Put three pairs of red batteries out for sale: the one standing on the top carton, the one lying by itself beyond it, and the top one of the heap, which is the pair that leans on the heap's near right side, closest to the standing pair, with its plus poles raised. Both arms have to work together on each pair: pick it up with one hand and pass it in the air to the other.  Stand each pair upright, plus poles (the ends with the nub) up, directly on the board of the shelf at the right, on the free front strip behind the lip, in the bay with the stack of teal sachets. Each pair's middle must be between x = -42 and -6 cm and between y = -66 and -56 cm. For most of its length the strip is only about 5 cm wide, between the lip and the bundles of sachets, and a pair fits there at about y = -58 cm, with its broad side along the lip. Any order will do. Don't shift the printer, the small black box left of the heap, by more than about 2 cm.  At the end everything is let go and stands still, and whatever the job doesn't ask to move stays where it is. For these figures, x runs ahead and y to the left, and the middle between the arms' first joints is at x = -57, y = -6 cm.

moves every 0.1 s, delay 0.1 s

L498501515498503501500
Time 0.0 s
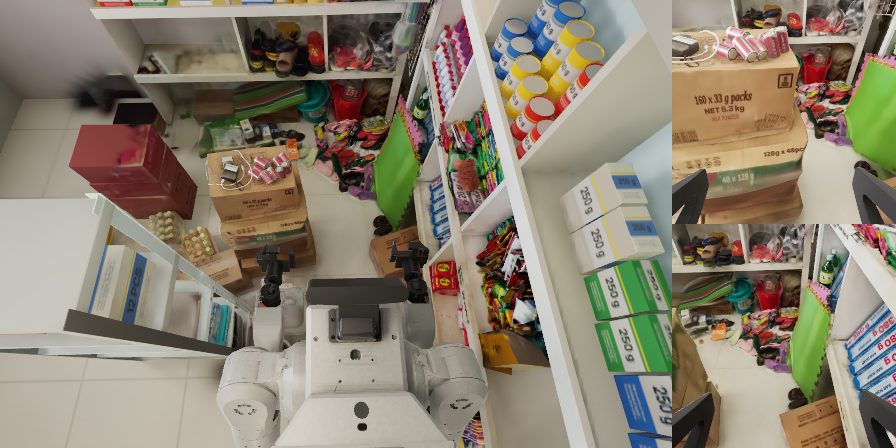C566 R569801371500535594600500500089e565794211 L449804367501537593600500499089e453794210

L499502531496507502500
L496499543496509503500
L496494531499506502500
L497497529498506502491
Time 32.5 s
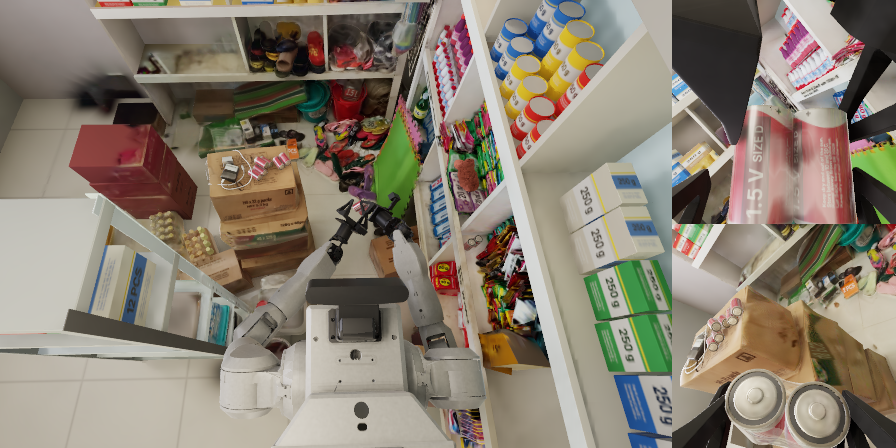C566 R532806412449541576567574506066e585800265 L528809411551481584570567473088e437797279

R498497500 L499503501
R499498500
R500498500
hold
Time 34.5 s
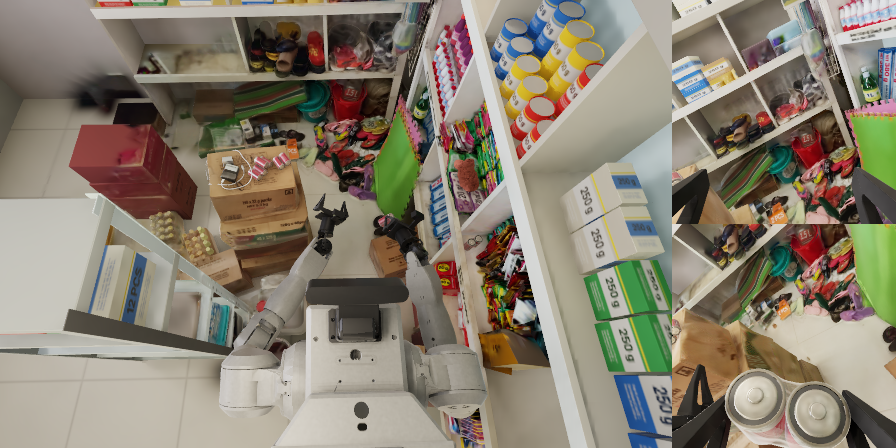C566 R561802392484553583582555481066e592798243 L499813424519501598591539482088e440799274

R524503482498507493490 L483502516493492493500
R528503480498509492490 L480505518490491492500
R523500483498507494490 L483502516492492493500
R524502482497507493490e491499482 L482498518493492493500e518500507
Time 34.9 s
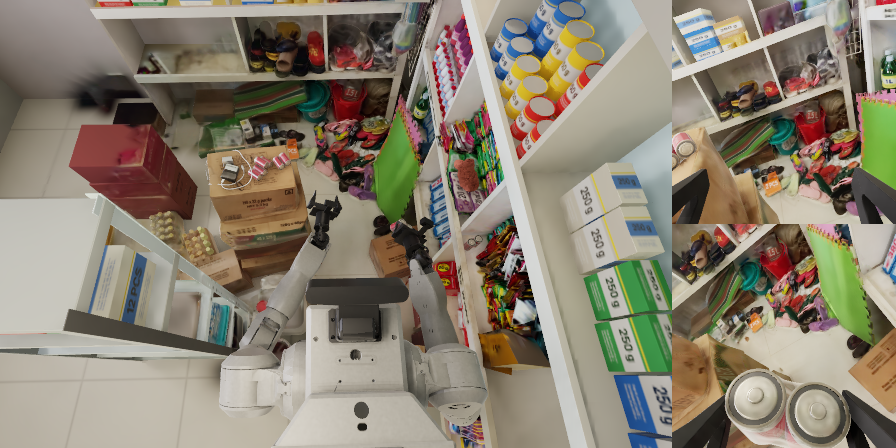C566 R571802386497555583584547472066e592797236 L490814430507510599595528490088e445799276

R528504479497508492490e487499480 L479502521491491491500
R524501483498508494490 L485504516492492492500
R521504481498507494490 L486501517493493493500
R526504479497509492490 L480502520491491492500
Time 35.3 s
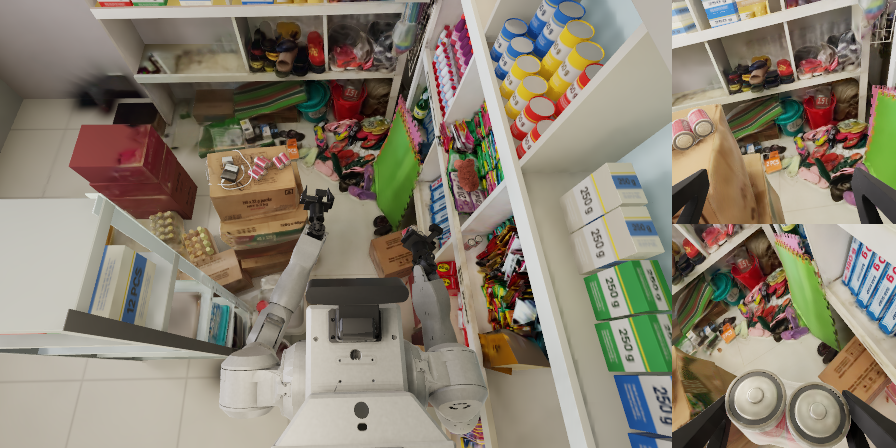C566 R581802379510557581585538463066e589797230 L483815437499520598598518498088e451799280

R523501483498508494490e481501486 L482502517493492493500
R526501482498508493490e475502486 L483498518493492493500
R525504479497509493490 L481502520491491492500
R519503482497507495490 L485503516492492493500
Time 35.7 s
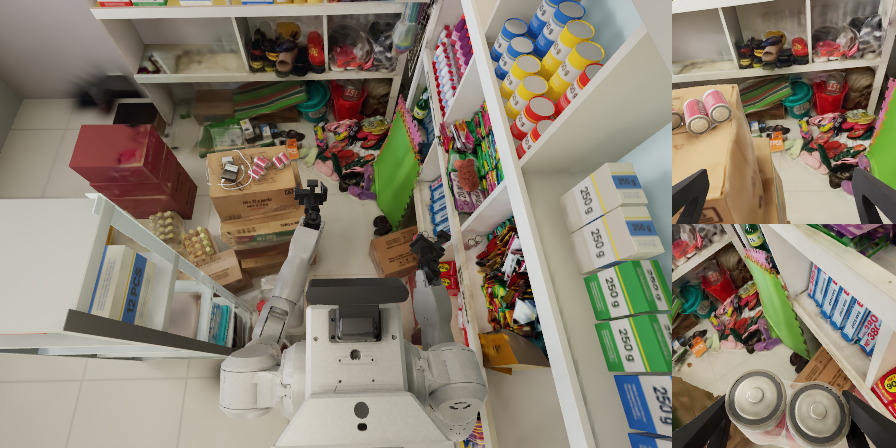C566 R590801373525557579583529453066e584797225 L473818444489533594599508509088e455797286

R524503482497508494490e480500488 L484498519493492493500
R531501479498510492490e472500487 L480502520491491492500
R522501482498508494490 L485502517493492493500
R519504481497507495490 L484498519493492493500
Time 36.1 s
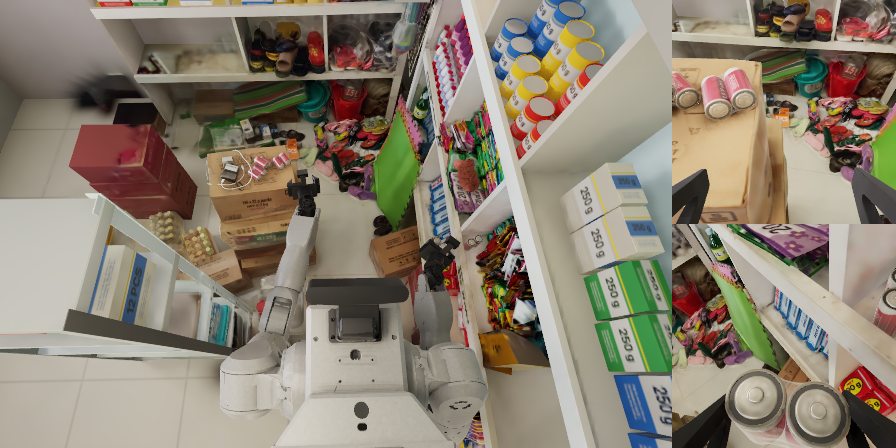C566 R601801367539555574580520443066e577796221 L464818451481543588598501521088e460793295

R527503479497509492490e477499490 L481502520490491491500e505485530
R526501482498508493490e470500494 L486502517492493493500e501487526
R522503481498508495490 L484495520494493494500
R517505482497507495490 L479498518493492494500
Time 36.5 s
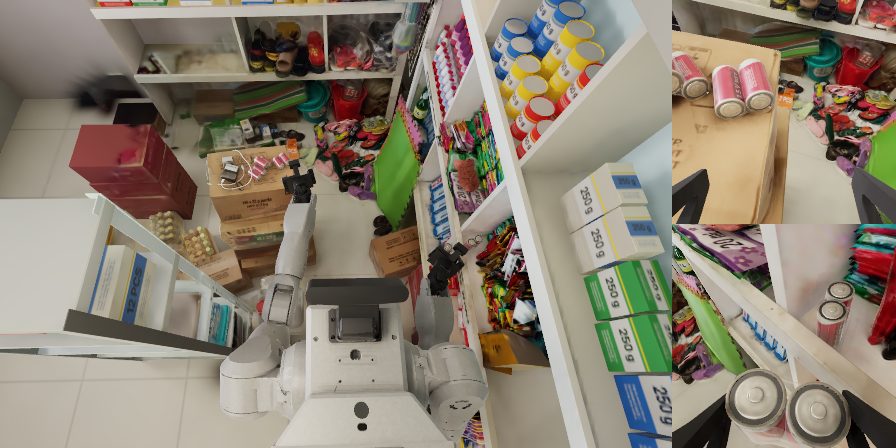C566 R610802361550553568575513435066e570796218 L459818457478554581595493531088e462788305

R523501482497508493490e482499496 L479503516492492494500
R517501487498505495490e479500499 L493498511496496496500
R510503490499504498490 L499499509497497496500
R507503493499503498490 L498502508496497496500e495491514
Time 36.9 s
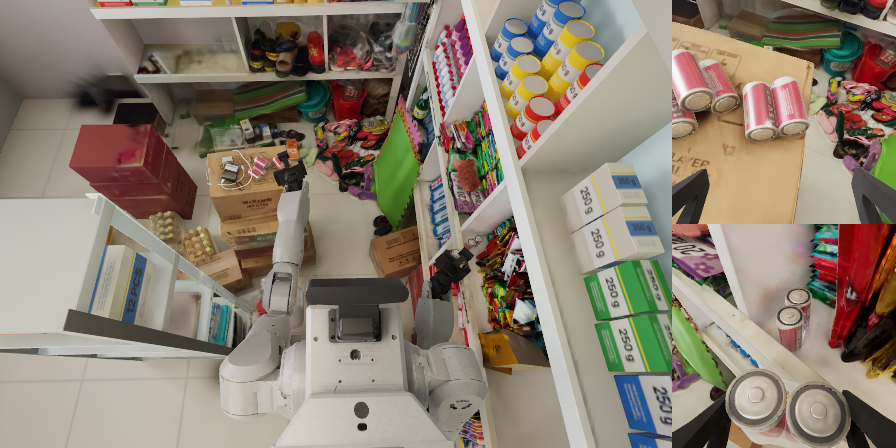C566 R616802356558551564571507430066e565796216 L451818462474561575591490539088e463783313

R513501490498505496490 L494505507495497496500e492490514
R513502490498504496490e490500500 L490501507497498498500
R509503492498503498490e488500500 L486497507498497499500
R508504491498504499490 L490499506498497499500
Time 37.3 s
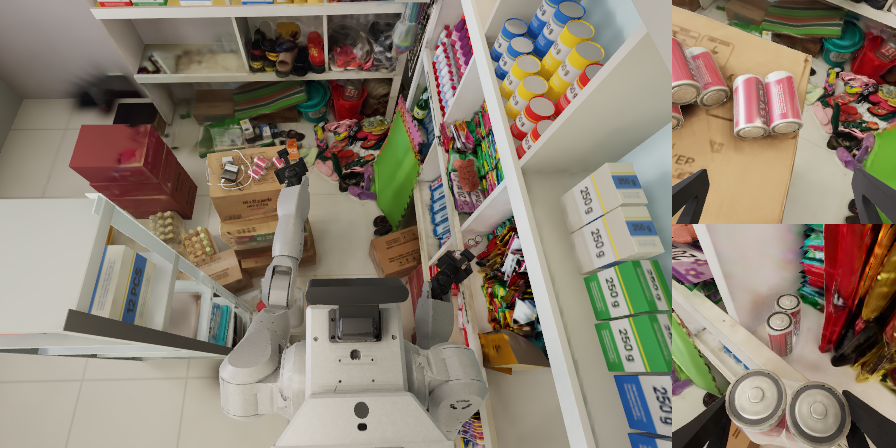C566 R621801354562549561569503427066e563796216 L450820465475566571589488543088e462780317

R507504493498503498490 L494501505497497498500
R508502493498503497490 L494501504497498498500
R508502493499503497490 L495500504498498498500e492494507
R507502495e495500499 L499500502e493497504
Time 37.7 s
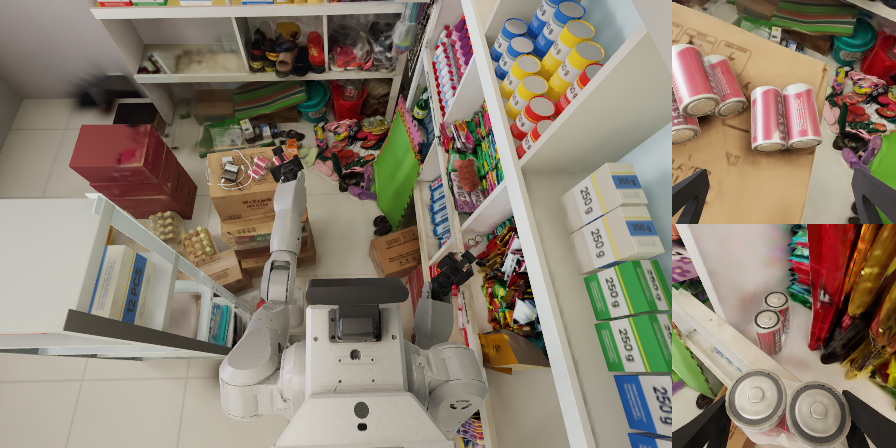C566 R622801353565548559567502426066e561796216 L447820466474569568587487547088e461778320

R504502496e494500500 L499500501
R503503496 L494500500
R501503496 L495501500
R501503497 L497500500
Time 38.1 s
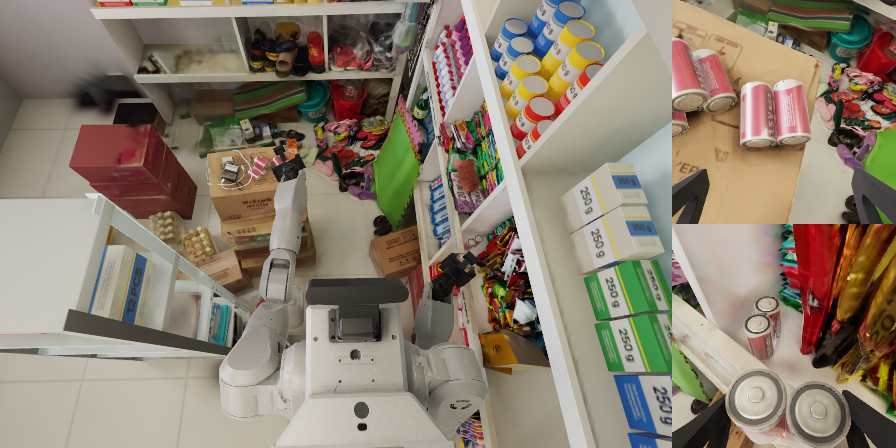C566 R623801352566547558566501425066e560796216 L448820466475569567587486547088e461777321

R501503497 L497500500
R501502498
hold
hold
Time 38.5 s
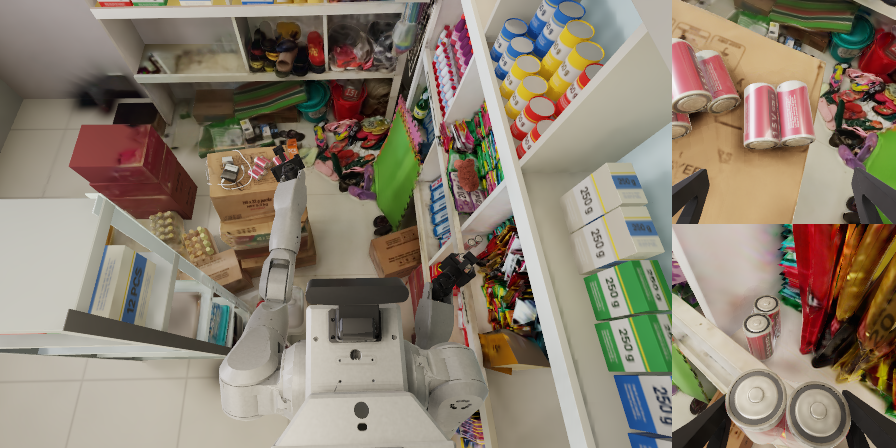C566 R624801352566547558566500425066e559796217 L447820466475569567587486547088e460777321

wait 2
R515501499499508500490 L499506504
R529502498499516500490 L497512508501500501500
R533500501501518500490 L496515510502501502500
R527498505502516501490 L495515510
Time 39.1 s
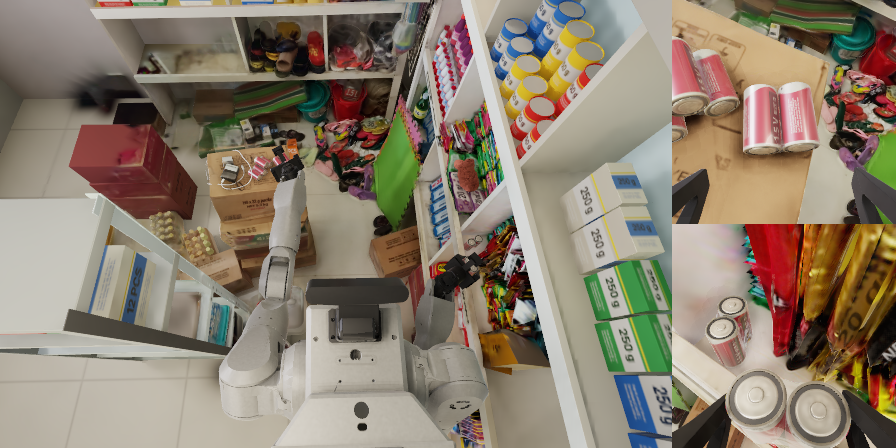C566 R633803350575548545552498415066e555798224 L446824469474568569587486547088e460775323

R521499503501512501490e477506537 L496514510
R516502503501510500490e476504533 L496512510501500501500
R508505503501506501490 L497509510
R503508504501503501490 L498509509
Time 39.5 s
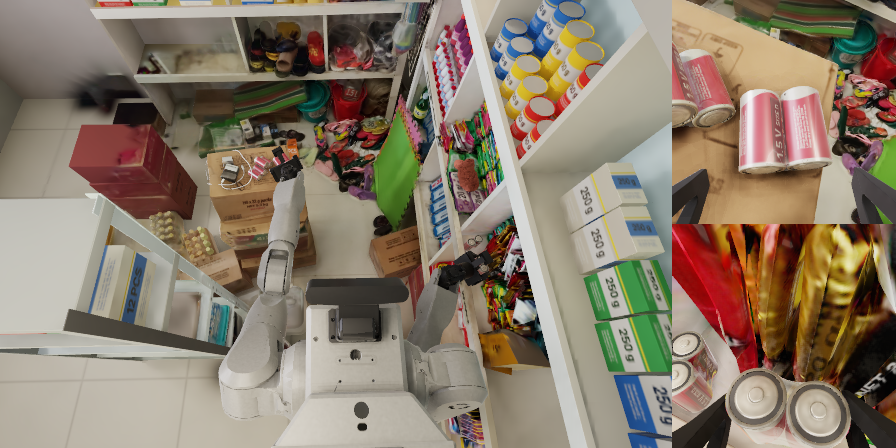C566 R639805350581548534539498408066e549800234 L444829472473566570587487547088e459770328

R502512502 L498509508
R502515501e494499502 L499507508
R501518501e493499501 L500505508
R500516500 L501504507
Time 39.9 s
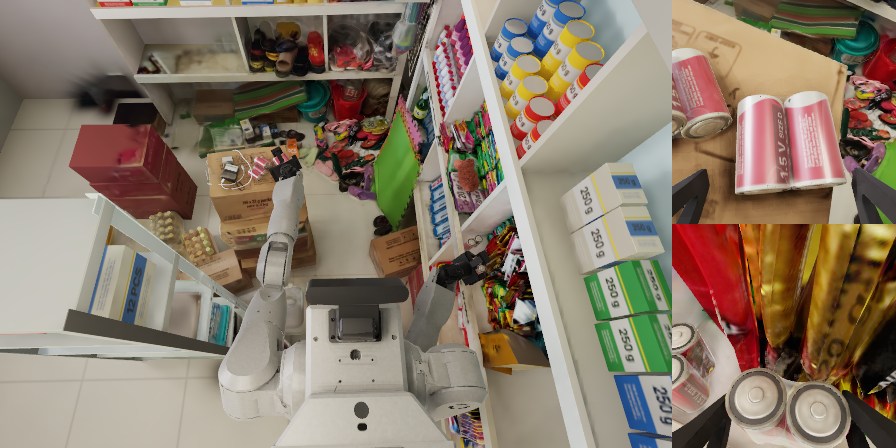C566 R640810350581548533538499408066e547800236 L442833475472567569587487547088e459765333

R500513501 L502502505
R501508500 L502502504
R501507500 L502503504
R501507500 L503504504
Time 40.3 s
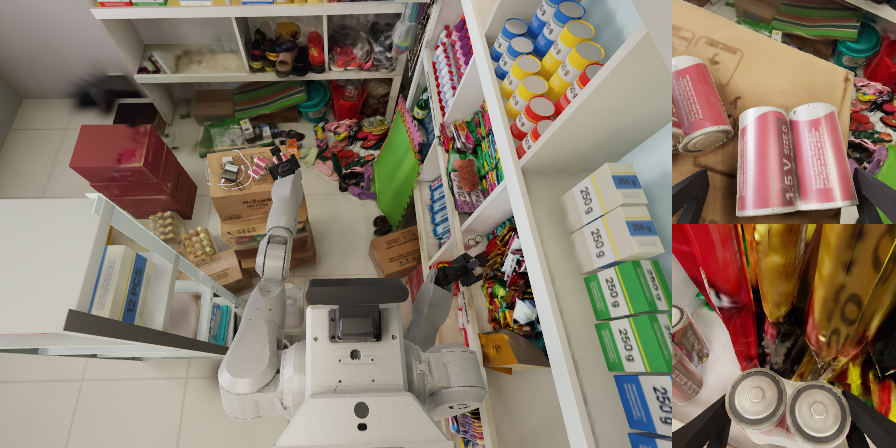C566 R640814350581548533538499407066e546800236 L441835477472566569587487547088e460760337

R501507500 L504502504
R501507500 L505500502
R501506501 L505500501
R501505501 L505501500
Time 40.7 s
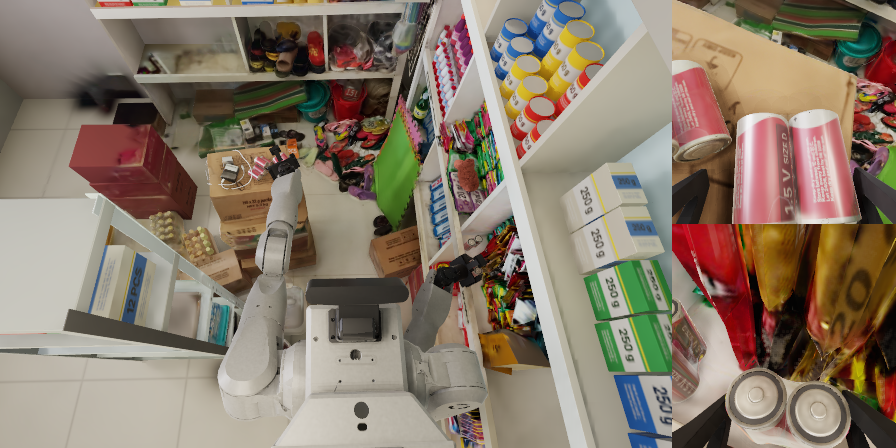C566 R640816350582547533537500407066e546799236 L440834478472566570587487547088e460756340

R500504500 L505502499500501501464
R500503500 L506501499500501501464
R500504500 L504501499500500500478
R500504500 L502501500500500500486
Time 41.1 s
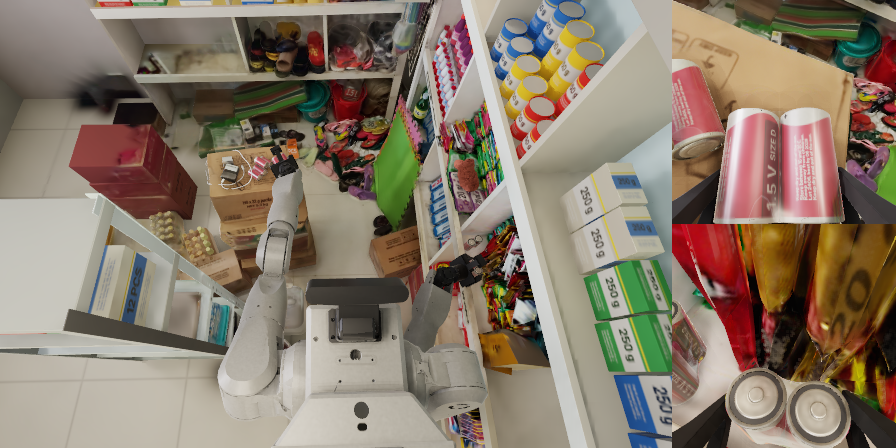C566 R640816350582547533537500407066e546800236 L441835478472566570587488547067e460756340

R500503500 L502501500500500500486
R500503500 L502500500500500500486e498501499
R500503500
R500502500
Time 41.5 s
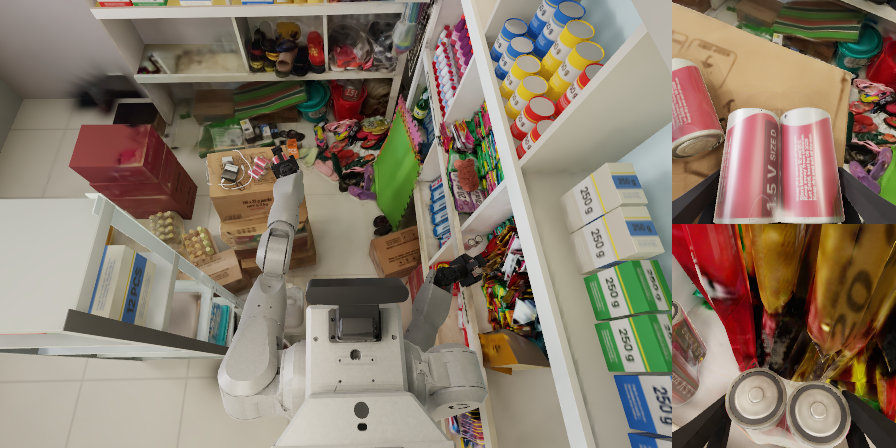C566 R640816351582547533538500407066e546800236 L442835478471565570588489547067e460756340

R499502500 L498500500
R499502500
R499502500
hold
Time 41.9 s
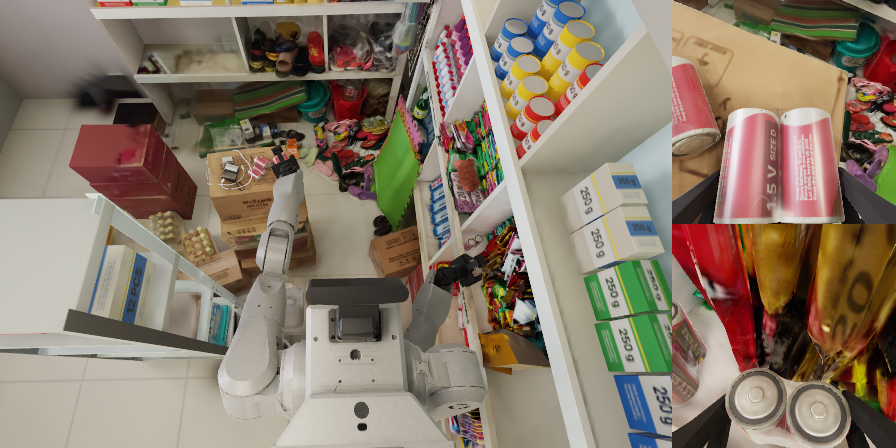C566 R640816351582547533538500407066e546800236 L442835478472566570588488546067e460756340

hold
hold
R500502500500500501515 L501488498
R500502500500500501515 L502476495
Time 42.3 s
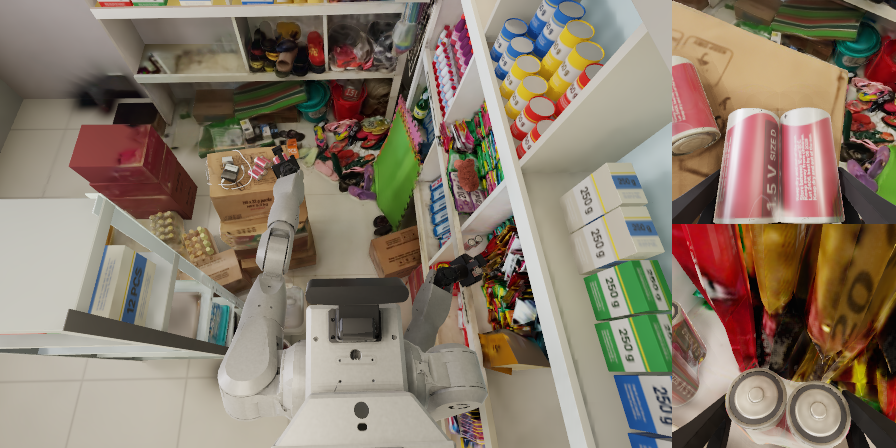C566 R640816351582547533538500407067e546800236 L443834477472567569588489547067e459759337

R500501500500500500512 L501465493e486539469
R501496500 L496464489
R501496500 L493471493
R493490497 L503476491506503503490
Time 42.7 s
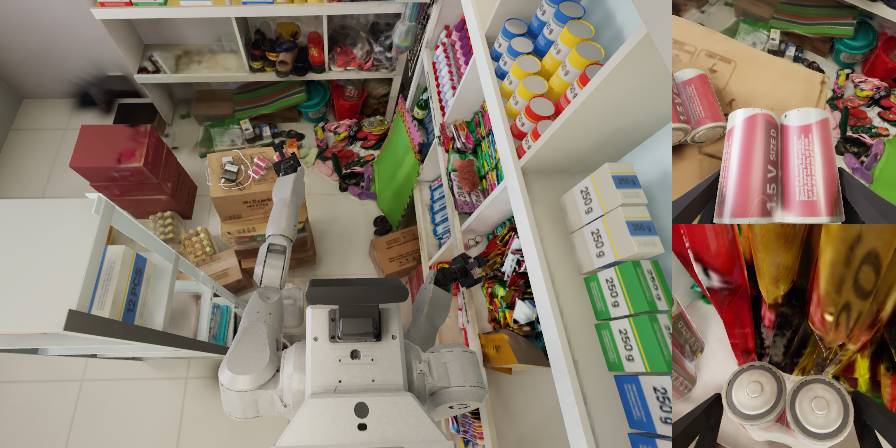C566 R640818351581548533538500407078e546799235 L444824473472567569588489546067e456771327

R485484494 L514477486510507505490
R481482493501498500500 L524485479512510507490
R482484493500496500500 L526501473511510508490
R491489493500497500500e504497483 L516504480508507506490
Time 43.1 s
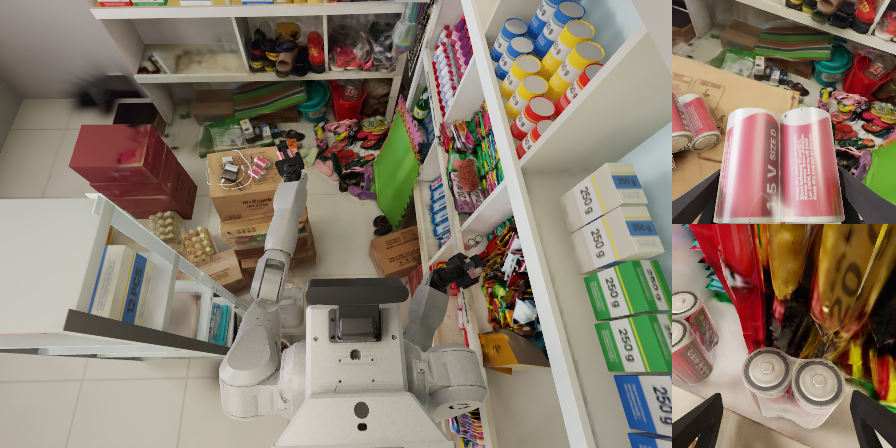C566 R634813349580548536541500409078e544798231 L453816468477554581594490534067e453780317

R493488494500492499500e513496476 L514499482508507506490
R492486496501487499500 L518489484512508507490
R495487495500490499500 L515484489511507506490
R494489495500490499500 L518494484509507505490
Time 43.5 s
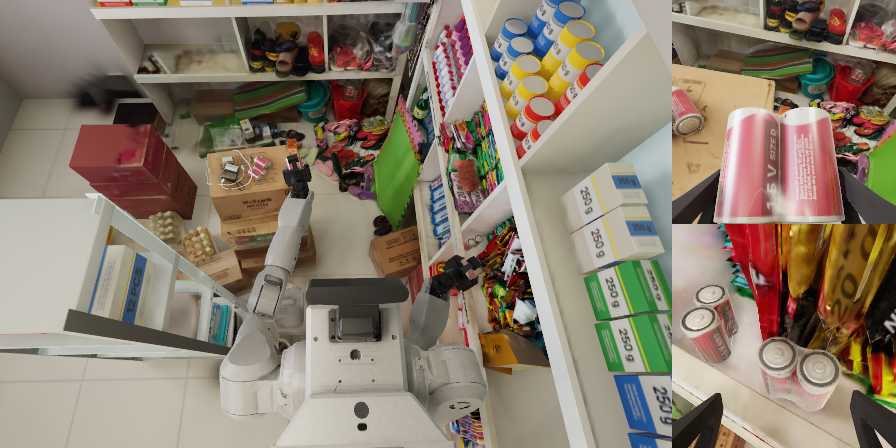C566 R631809346575548545552499415078e549796222 L461815461482543588597494523067e449787306

R490486499501487500500e529493470 L522495481511509507490
R492486498501489499500e529493473 L516493485510507506490
R493489497500490499500 L516496484509507506490
R487489502501488502500 L521494481511508507490
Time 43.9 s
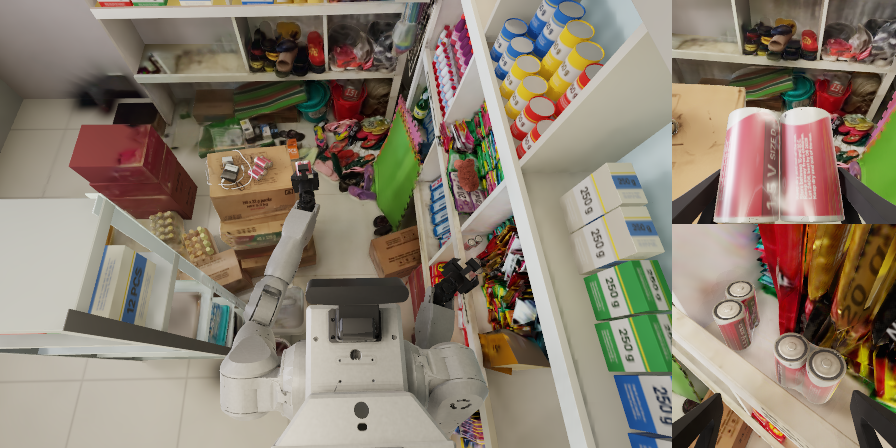C566 R628807346567549556564499423078e557794213 L470816454489533594599499512067e446791299

R485489505502490502500 L517489486510507506490
R484488507502492503500e522496490 L518493485510508505490
R479490511502490505500e524497492 L522491482512509507490
R482490511502491504500 L515492486510507506490e495505487
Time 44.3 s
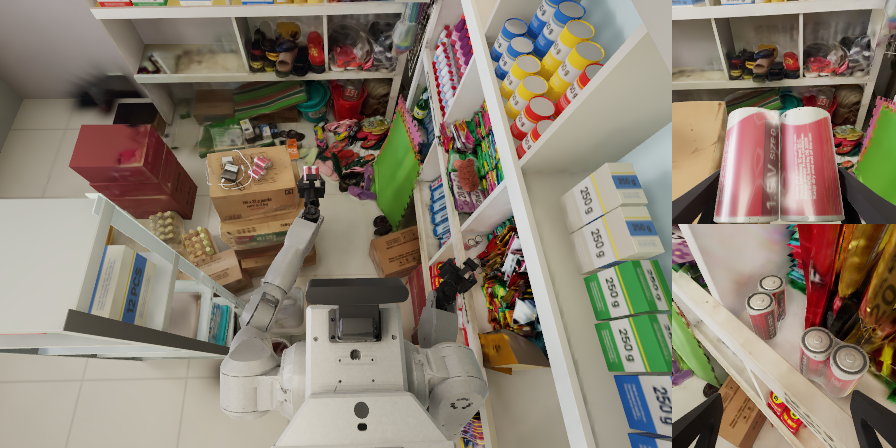C566 R618804350554552567575507434078e562792209 L479813448499518598600508500067e443793293

R482490512502493504500 L517494485509507505490e497505488
R473492517503492507500e511502505 L520494483511508505490
R474492518503492507500e513502505 L522493483510508505490
R476489520504493507500 L520492485509507505490
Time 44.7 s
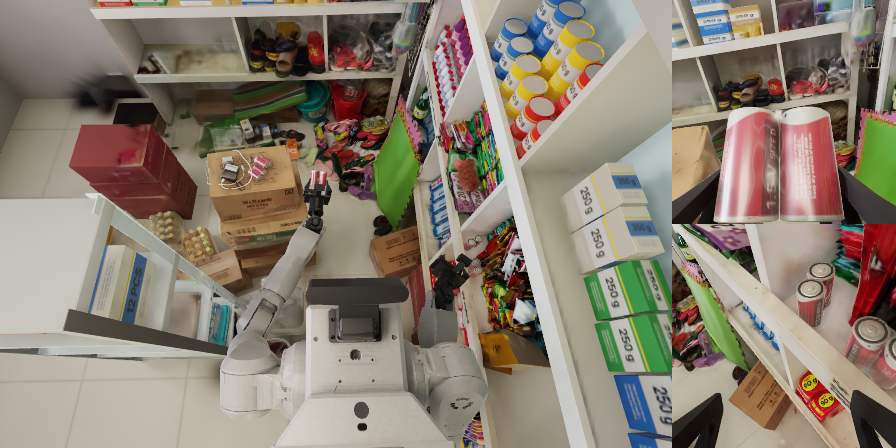C566 R608803354541555573581515443078e566793209 L489813441509507599598515490067e440795289

R477489521504494507500 L517490486510507506490
R473491522504494509500 L517490486510507506490
R469492523503493510505e507506516 L519492484510508505490
R470492523503493510505e511506516 L522492482511509505490
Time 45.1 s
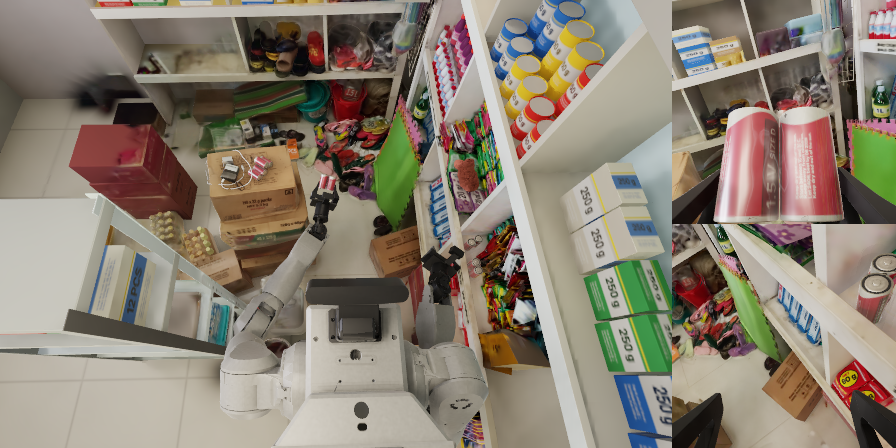C566 R598801361528556578583527451079e568795214 L496811436518496598596524483067e438795287

R473491523503493508500 L522492483510508506490
R475492522504494507500 L520493484510508506490
R470493523504493509500e505506518 L521491483511508505490
R469494522503493510500e508505518 L519492484510507505490
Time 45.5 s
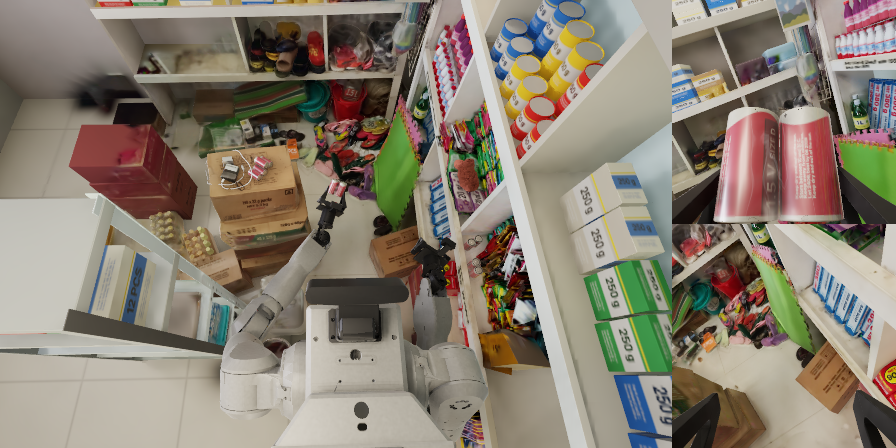C566 R586799369512556582583539460082e570797220 L506809428531486594590535475067e436795285

R473492522503494508500 L519493485510507505490
R475491524503494508500 L520492485511508506490
R472493523503493509500 L519491486510508506490
R470492523504493510505e510505520 L519490487510508505490e500500501
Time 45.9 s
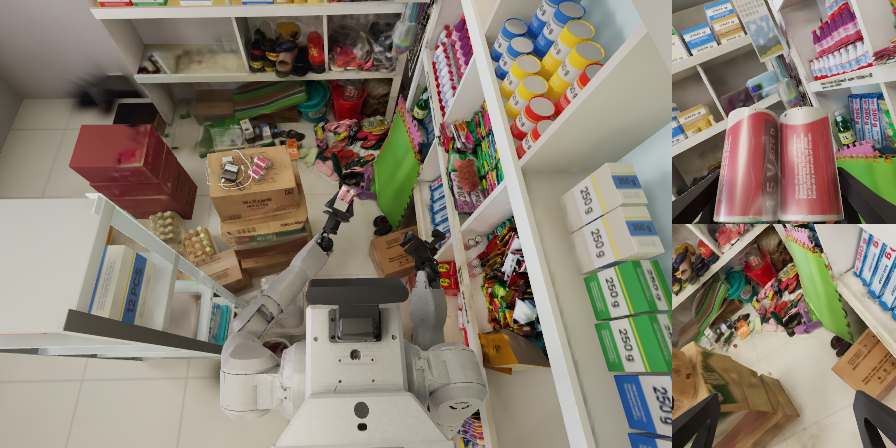C566 R575798377497555584581550470082e571799227 L516809421543479588584546470067e434795285

R470492522503494510505e513504520 L520489486511508505490e502500502
R474493521503494508500 L520491486510508504490
R477492523503494507500 L521492484510508504490
R472493523503493509500 L522491484511508505490
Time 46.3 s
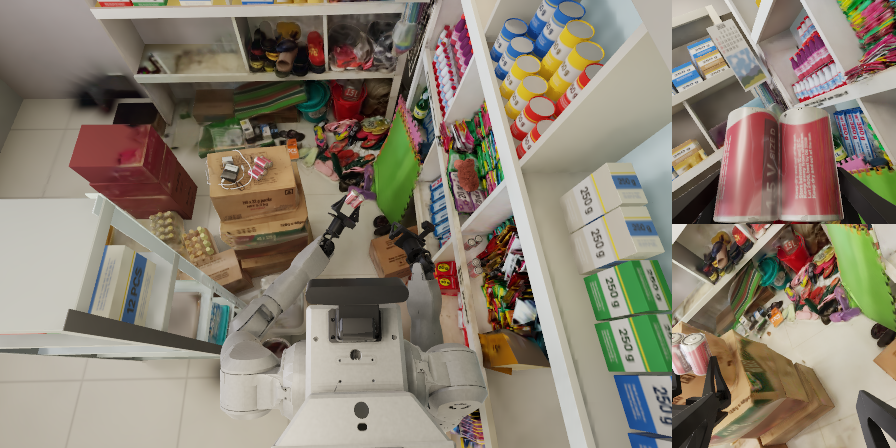C566 R563797385483551584576561478085e573800234 L524808415554472579576556467067e434795286

R471493521503494509500e509503521 L519490487510507505490
R483493514503497505500e515501514 L511491494506504502490
R490494511502497503500 L508491496506503501490
R494495512502498503500 L509492495506504502490
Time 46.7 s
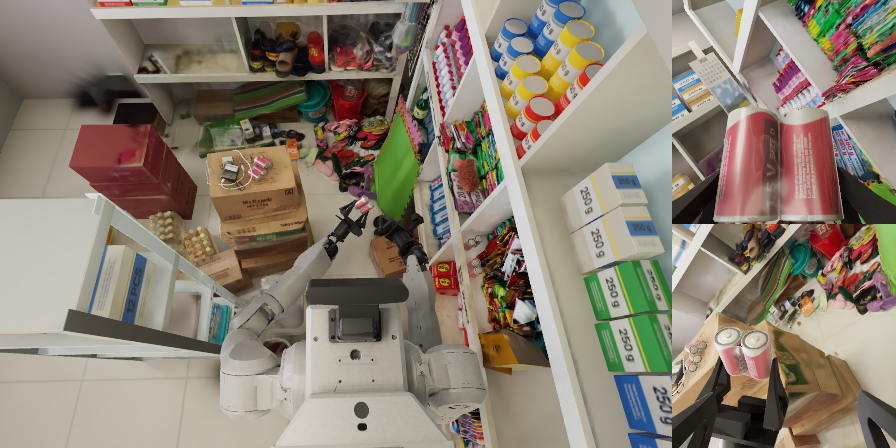C566 R553795390472547584571569486085e574801240 L530806411561468572571562467067e434794287

R488496511502497504500 L510493494506504502490
R487493510502497504500e510500511 L508493495505503501490
R490495508501498503500e512500509 L506494497504502501490
R494496507501499501500 L505493498503502501490
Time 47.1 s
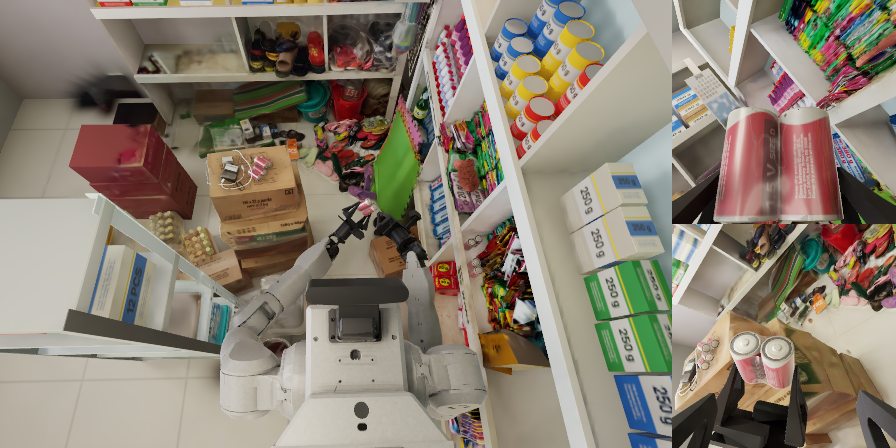C566 R547795393465544583567573490085e576801243 L533806408566467568567567467067e434794288

R498496507501500501500 L504492498503502500490
R495495506501499502500 L505492497504503500490
R494496506501499502500e509499507 L506492497504503500490
R495496505502499502500e511499506 L504493499503502501490
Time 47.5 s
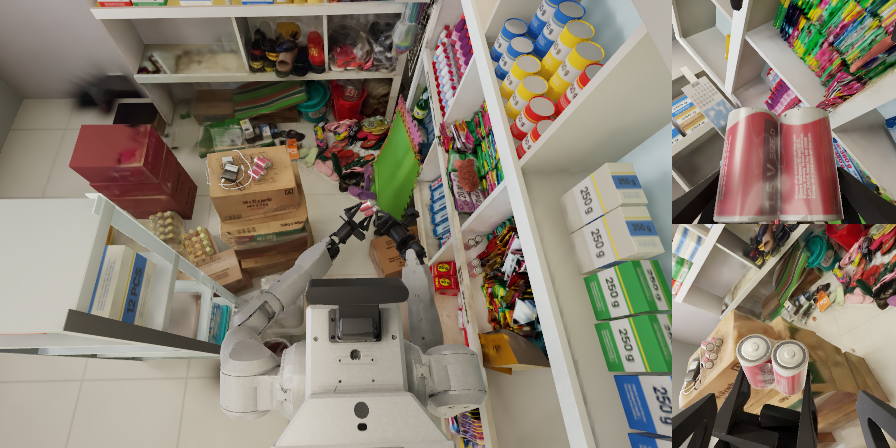C566 R546795395464543583566575490085e578801245 L536806406568466565565568467067e434794289

R498496503 L501494501
R503497503 L500494501
R501497502 L500494501
R501496502 L500494501
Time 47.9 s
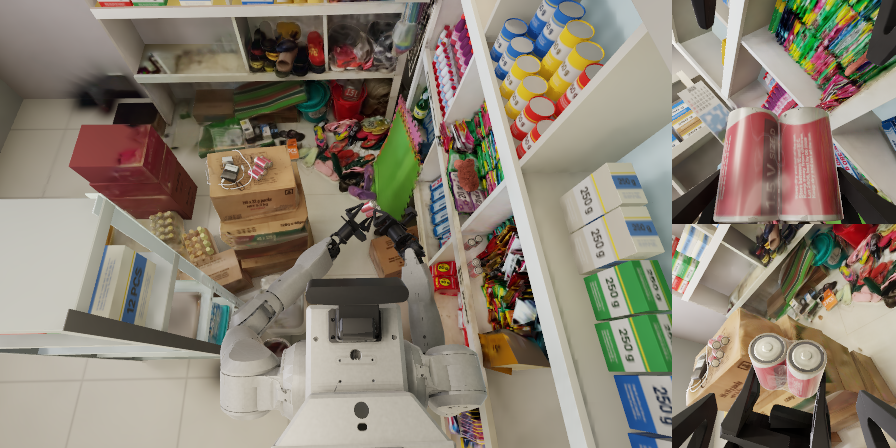C566 R545795396462542583566575492085e579801246 L536806406569467564564569467067e434793289

R501496502 L500494501
R501496502 L500496501
R500497501
hold
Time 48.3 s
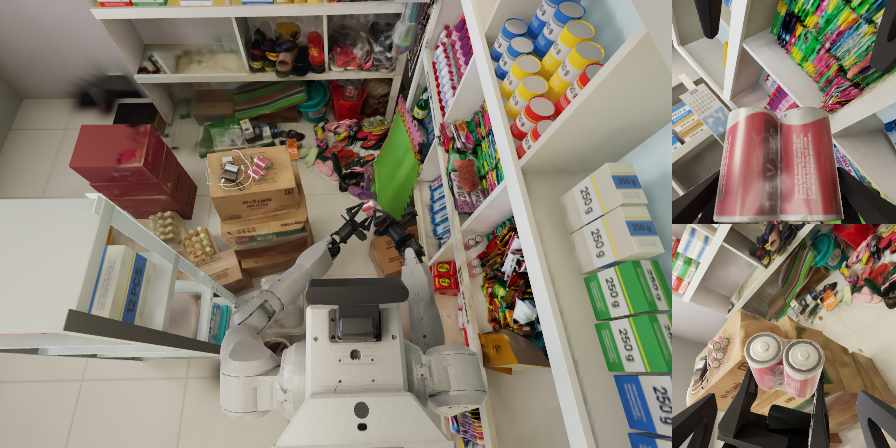C566 R546794396463542583565575492085e579801247 L536804406569466564564569467067e434793290

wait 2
R495504509500500498500
R491508516501500497500
R490507518501500497500
R494506516501501498500
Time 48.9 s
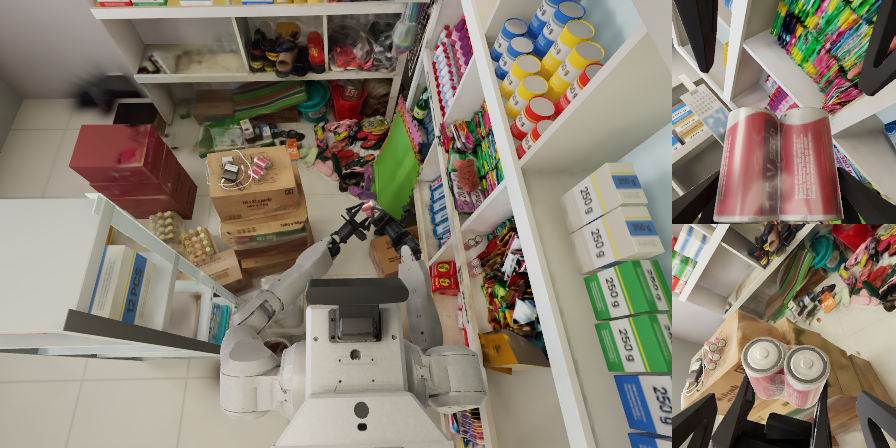C566 R542796400464542583568573492085e579802250 L536804406569465564565569467067e434793290

R495505513
R495505511
R494503507500500499500
R496502507
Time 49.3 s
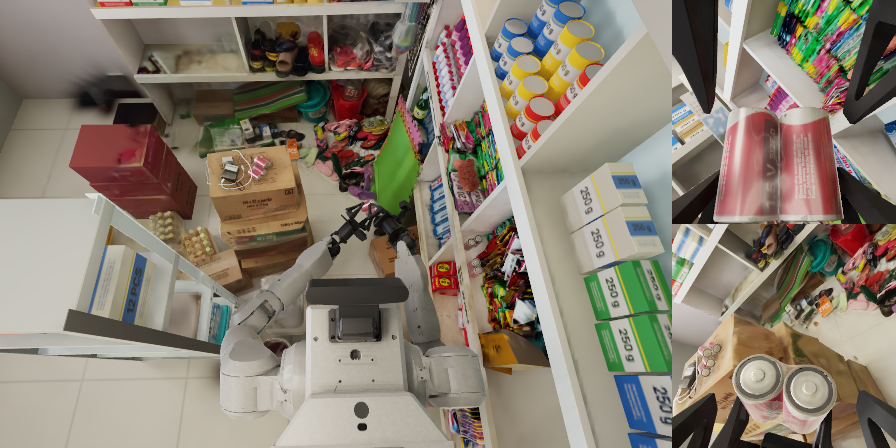C566 R541798404465542584569572492085e578802254 L536804406569465564565569467067e434793290

R497502507
R497503508
R496504507
R496503506
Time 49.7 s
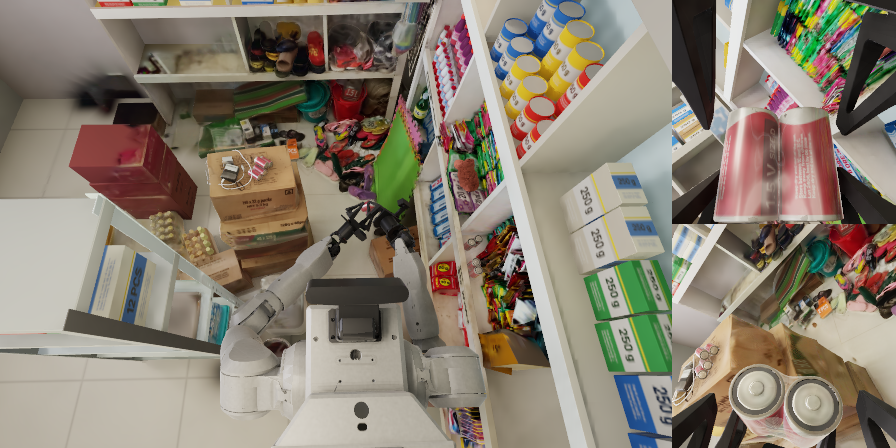C566 R541799407466543584569572492085e578802256 L536804406569465564565569467067e434793290

R497501503500500500467
R498500501501500500467
R498500500500500500479
R499501500500500500488
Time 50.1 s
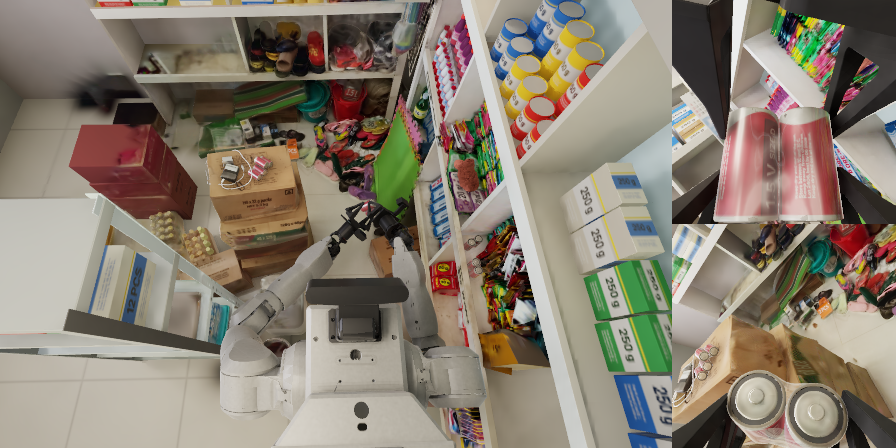C566 R540799408466542584569572492066e577802257 L536804406569465564565569468067e434793290

R499500500500500501488
R499501500500500501488
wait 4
L501500499500500500523
L501500499500500500523
L501500499500500500518
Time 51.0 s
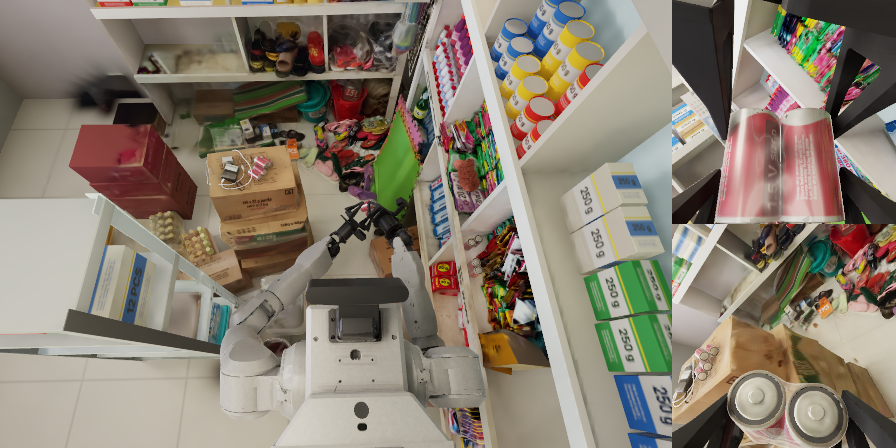C566 R540801408466543584569572491066e577802257 L536804406569465564565569468087e434793290

R500497500
R500496500
R499497500
R499498500
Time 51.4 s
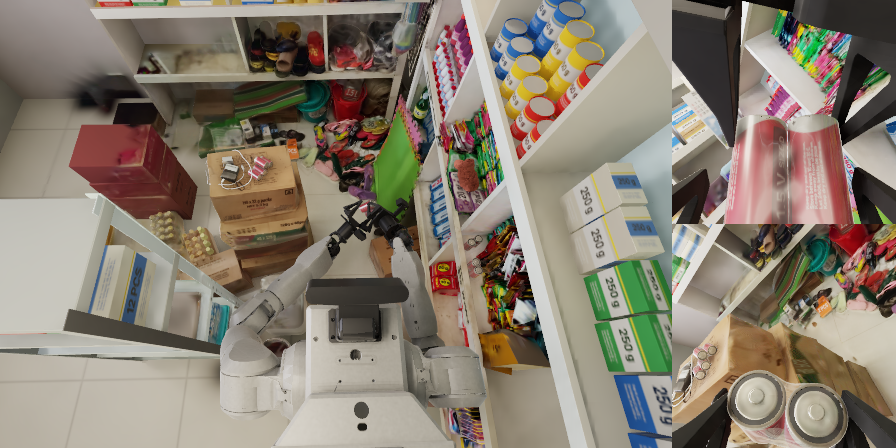C566 R540800407466543584569572492066e577802257 L536804406569465564565569468088e434793290

hold
hold
R507495489500501499490 L489506491
R513492478500502498490 L478511483
R513494477 L476513482
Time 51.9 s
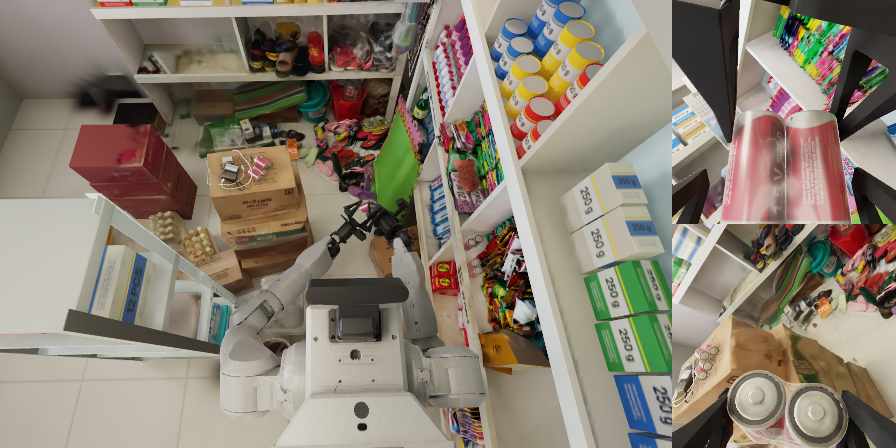C566 R541796405467541585569572492066e577802254 L534802404569463563566568469088e432793288

R519504476497504495490 L473517485
R525507474496506492490 L473512488
R529502472498507491490 L472507488
R519502481498504494490 L481505493
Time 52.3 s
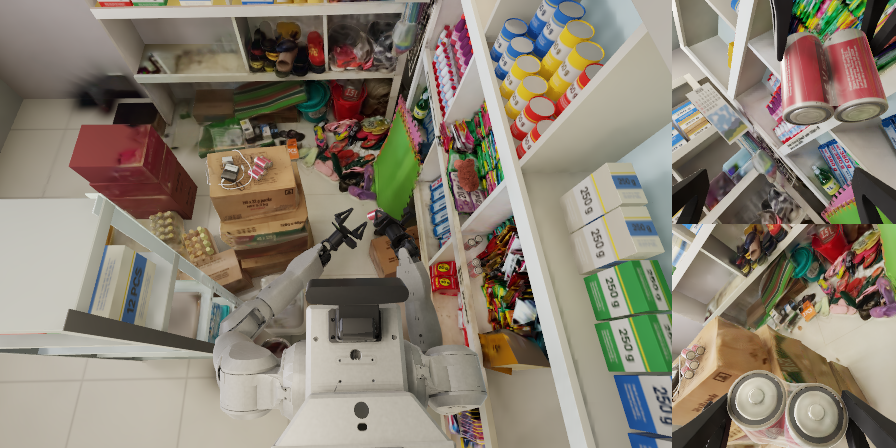C566 R550797395476546585574566485066e579801245 L525807399569465563565569468088e425793283

R519504481498505495490 L480507492
R524504478497506493490 L477507490
R529501473498508492490 L473507488
R520505480498505494490e500496479 L479508492
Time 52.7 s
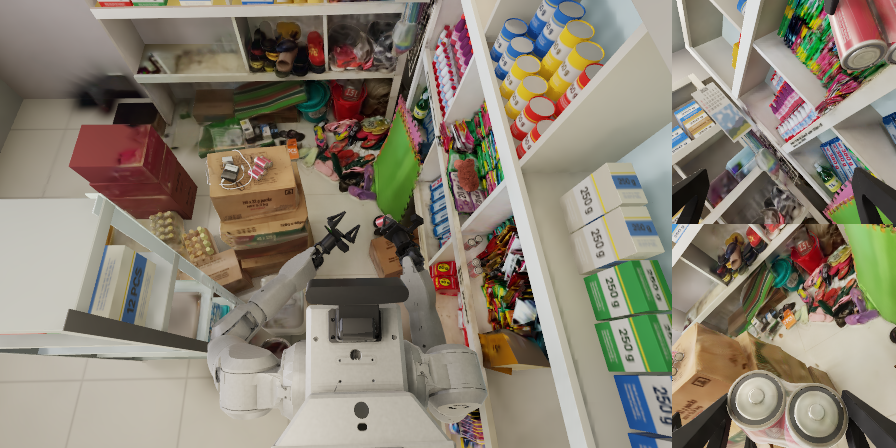C566 R559798388487550585577559477066e581800237 L517809395569464563565569468088e419792279

R519505480498505494490 L478508492
R523503477497506493490 L477506490
R529501472497508492490 L474506488
R520504480498505494490 L480508491
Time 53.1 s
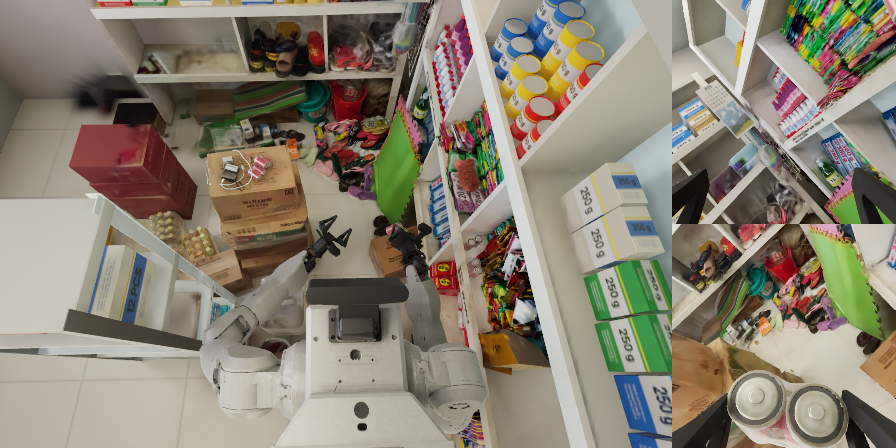C566 R568798379498553585580552469066e582798229 L509811392569464563565569468088e413791276

R518505480498505494490e493495480 L488506496
R524503477498506493490e491495478 L497501499
R529501472497508492490 L501498500
R518505479497505495490
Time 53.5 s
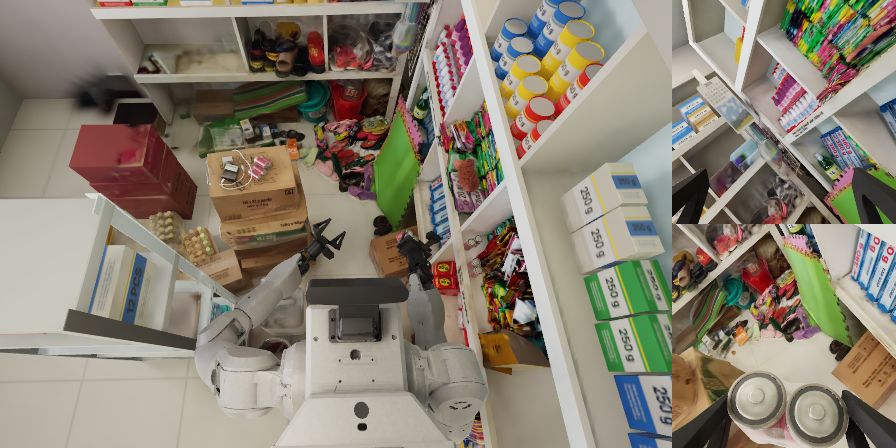C566 R576799371509555583582544462066e581796221 L506813391569466564564570468088e410790274

R518505480497505494490
R524502477498506493490e487494479
R530501472498508491490e482492474
R520505477497506495490
